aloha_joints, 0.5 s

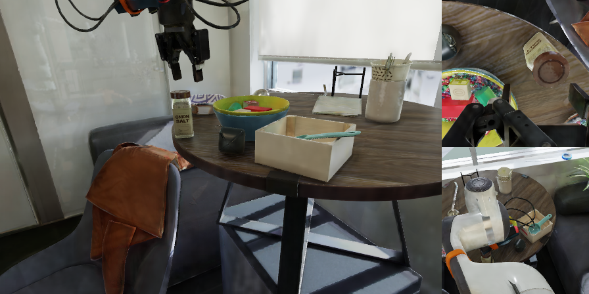R joints -35 -7 16 -114 4 115 -14, 532 -174 137, 12 -1 -99, 9 100 0, 68. Camera 76 -607 215, 74 57 -37, 59 -80 -5
[-0.610, -0.120, 0.272, -1.983, 0.069, 2.000, -0.253, 0.77]

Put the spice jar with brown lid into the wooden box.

[-0.597, -0.163, 0.283, -2.017, 0.077, 1.987, -0.235, 0.76]
